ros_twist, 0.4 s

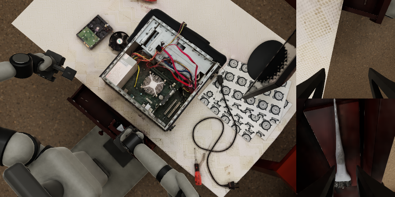R 194 4 -31, -1 21 -98, -100 2 2, 29. L 182 386 116, 0 -1 -100, -93 -36 1, 59. Camera 263 -69 1128, 11 11 -99, 72 -69 0

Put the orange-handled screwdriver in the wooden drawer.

right_twist: {linear: {x: 0.019, y: -0.049, z: 0.180}, angular: {x: -0.05, y: 0.06, z: -0.61}}
right_gripper: {position: 0.030}
left_twist: {linear: {x: 0.000, y: 0.000, z: 0.000}, angular: {x: 0.00, y: 0.00, z: 0.00}}
left_gripper: {position: 0.060}
